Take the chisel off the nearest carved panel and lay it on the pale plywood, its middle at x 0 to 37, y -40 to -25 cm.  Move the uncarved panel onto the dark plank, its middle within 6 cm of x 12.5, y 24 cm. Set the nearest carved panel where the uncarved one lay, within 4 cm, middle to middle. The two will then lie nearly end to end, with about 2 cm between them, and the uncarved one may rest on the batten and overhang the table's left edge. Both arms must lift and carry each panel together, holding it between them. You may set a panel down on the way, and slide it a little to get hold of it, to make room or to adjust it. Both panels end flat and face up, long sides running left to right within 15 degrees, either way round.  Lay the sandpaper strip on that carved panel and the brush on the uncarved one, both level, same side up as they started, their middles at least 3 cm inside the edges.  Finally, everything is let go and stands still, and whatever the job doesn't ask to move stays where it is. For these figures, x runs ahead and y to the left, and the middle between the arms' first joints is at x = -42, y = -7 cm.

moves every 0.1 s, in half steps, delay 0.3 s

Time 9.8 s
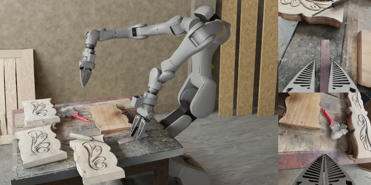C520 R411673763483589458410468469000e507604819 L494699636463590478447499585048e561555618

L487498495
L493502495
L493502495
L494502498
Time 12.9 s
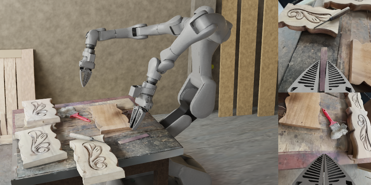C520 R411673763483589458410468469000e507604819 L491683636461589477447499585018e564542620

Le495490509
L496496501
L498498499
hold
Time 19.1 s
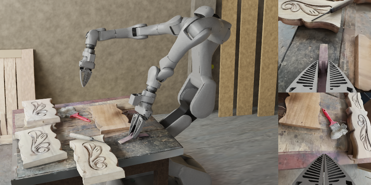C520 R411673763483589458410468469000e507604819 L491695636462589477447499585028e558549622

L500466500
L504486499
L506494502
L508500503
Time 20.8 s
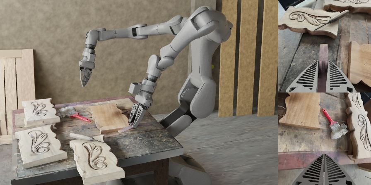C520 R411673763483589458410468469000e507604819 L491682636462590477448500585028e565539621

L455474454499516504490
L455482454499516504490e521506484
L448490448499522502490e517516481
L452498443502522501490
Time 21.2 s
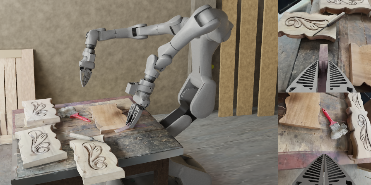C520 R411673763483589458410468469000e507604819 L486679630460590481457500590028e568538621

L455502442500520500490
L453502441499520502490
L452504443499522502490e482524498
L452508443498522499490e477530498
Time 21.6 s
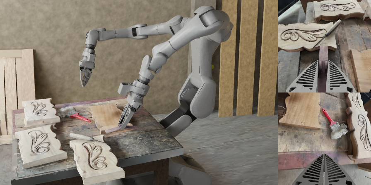C520 R411673763483589458410468469000e507604819 L474677619455589489473499596028e569539619

L457514442499522497490
L461518442501520498490
L454518444500520500490
L453524445497522501490
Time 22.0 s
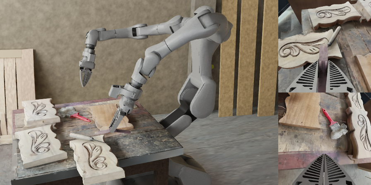C520 R411673763483589458410468469000e507604819 L464676610453588495488499599028e565543620

L456528451498522499490
L473518469500514500490
L477520475499510502490e476544508
L473522474499510502490e473552512
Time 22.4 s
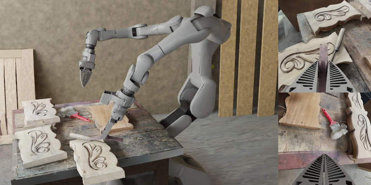C520 R411673763483589458410468469000e507604819 L454680598453588504506499600028e556551624

L478528471498508499490
L484526479498508499490
L489516490
L492516493
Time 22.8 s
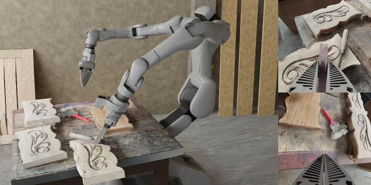C520 R411673763483589458410468469000e507604819 L450682593452588506512499599028e550558626

L491516495
L493518495
L495516496
L497514497
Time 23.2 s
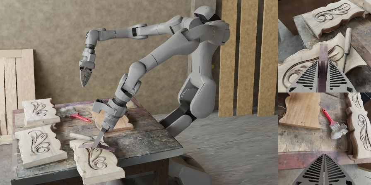C520 R411673763483589458410468469000e507604819 L448685591453588507514499599028e546565629

L497512497
L498512499
L497512501
L497508501500502500520
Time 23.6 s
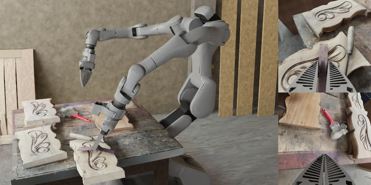C520 R411673763483589458410468469000e507604819 L447688590453588507514499599028e544569631

L498504499500502500520
L498504499500500500514
hold
hold
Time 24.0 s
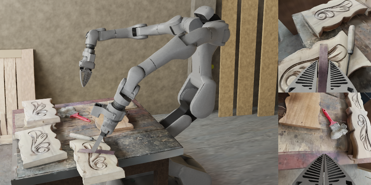C520 R411673763483589458410468469000e507604819 L447689590453588508514499599038e544571632

hold
hold
hold
hold
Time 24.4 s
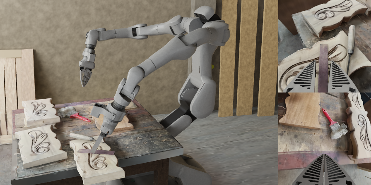C520 R411673763483589458410468469000e507604819 L447689590453588507514499599046e543571632

hold
L500496500
L500494500
L499476504
L497458509
L483444524499502502507
L473442541499502502507
L464454555501506504507
L460468564501510509505
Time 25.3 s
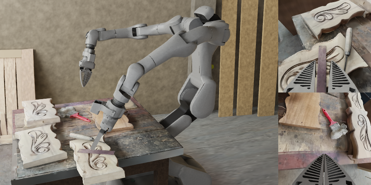C520 R411673763483589458410468469000e507604819 L445684593453588508515499599049e544566631

L468480554503510510500e510486491
L469486553504514512500
L474500544504514514500
L477506547504514512500
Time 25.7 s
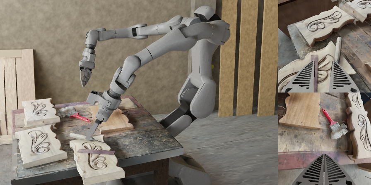C520 R411673763483589458410468469000e507604819 L438676605449585512521499598055e545561631

L482504534503512510500
L487502530502510507500
L489502524502508505500
L490502522502508505500
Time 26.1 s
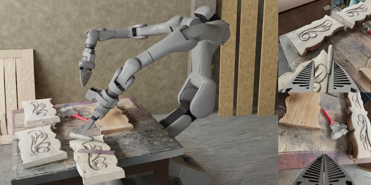C520 R411673763483589458410468469000e507604819 L433676613443580519530499595055e546561630

L490504516501506504500e505512491
L492502512501506504500e505510491
L503510503
L499504504501502503500
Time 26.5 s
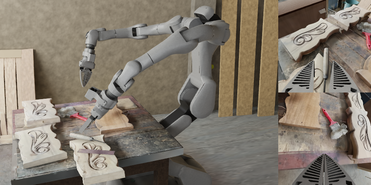C520 R411673763483589458410468469000e507604819 L430675618441578523535499593055e546563630

L495500507
L497502509499504502500
L494500511499504504500
L497500508
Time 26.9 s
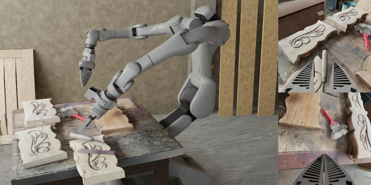C520 R411673763483589458410468469000e507604819 L430676619441577524537499593055e546564629

hold
hold
hold
hold
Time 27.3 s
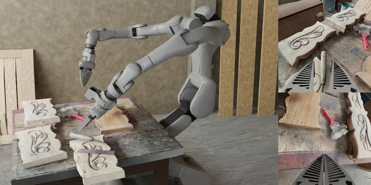C520 R411673763483589458410468469000e507604819 L429676620440576525538499593055e546565629

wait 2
L498506499
L498514499
L499530497
L498536499
L500536500
L501522503
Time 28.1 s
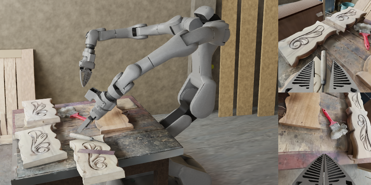C520 R411673763483589458410468469000e507604819 L429678620440576525538500592055e546566629

L501518503
L497516501
L500518500
L499516502
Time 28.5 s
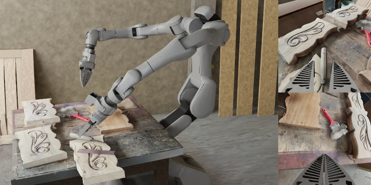C520 R411673763483589458410468469000e507604819 L429684620440576525538500592055e544571630

L499510502
L499508502
L499508502
L499510502
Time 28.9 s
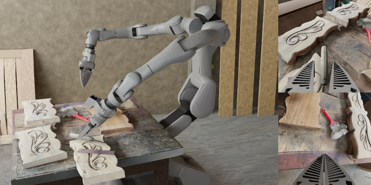C520 R411673763483589458410468469000e507604819 L429687619440576525538500592055e544573631

L499508502
L499506502
hold
hold
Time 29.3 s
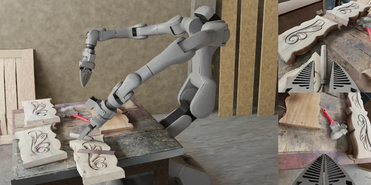C520 R411673763483589458410468469000e507604819 L429689619440576525538500592055e543575632

hold
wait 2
L499500502502500501460
L500498500502500501460
L501500498500500500465
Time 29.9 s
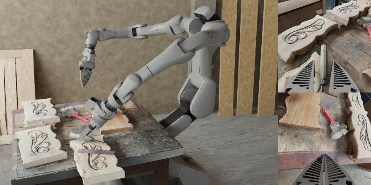C520 R411673763483589458410468469000e507604819 L429689620440576525538500592055e543575632

L499500497500500500479
L499500497500500500479
L500500500500500500479
L501490503
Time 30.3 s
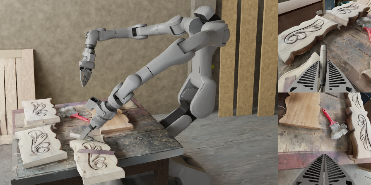C520 R411673763483589458410468469000e507604819 L429689619440576525538500592022e543575632

L499480502
L499448497
L499424496
L496426494
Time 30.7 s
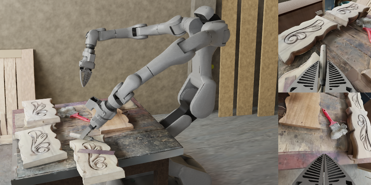C520 R411673763483589458410468469000e507604819 L429687620440576526538499592022e544573631

L496444492
L500472494
L501490496
hold
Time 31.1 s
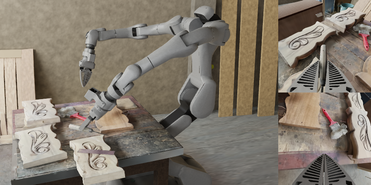C520 R411673763483589458410468469000e507604819 L429675620440576526538499592022e546565629

L501500496
L501500496
L501500496
hold
